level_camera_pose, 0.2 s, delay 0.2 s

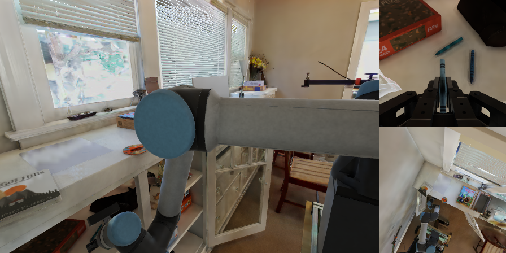R -330 559 518, -54 67 51, 69 1 73, 7. Camera 270, -1 28 96, 100 4 0
R418640380446567551569501573007

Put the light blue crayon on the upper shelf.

R412651395447567551569500572000
